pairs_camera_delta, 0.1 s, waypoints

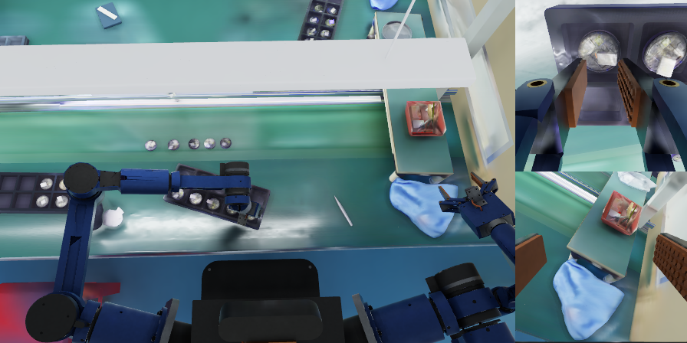R 515 28 1002, -5 -51 86, 88 -43 -20, 75. L -28 130 1276, 7 18 98, -95 -28 12, 25. Camera 1295, 0 -38 -93

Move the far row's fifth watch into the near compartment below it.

R: position x=+0 y=+0 z=-1 rotation rx=+0.1 ry=+0.0 rz=+0.1 | L: position x=-3 y=+0 z=-17 rotation rx=-0.1 ry=-0.5 rz=-0.3 grip=+51
